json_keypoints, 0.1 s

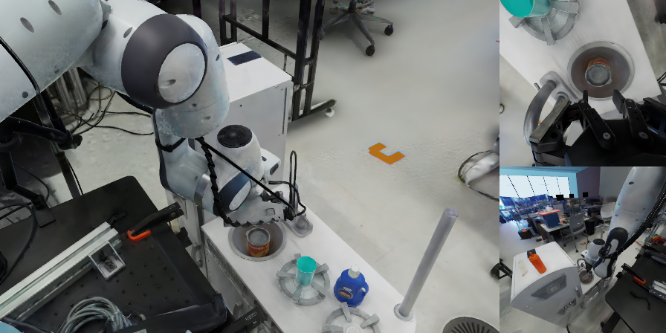R 585 216 103, 23 11 -97, -85 51 -14, 45. Camera 190 -365 924, 40 62 -67, 84 -54 0
{"arm": {"points": [557.4, 202.3, 218.7, 612.9, 199.4, 107.5, 557.8, 232.5, 98.1]}}

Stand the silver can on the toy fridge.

{"arm": {"points": [560.5, 208.7, 198.0, 606.1, 194.6, 83.2, 563.7, 244.2, 78.9]}}
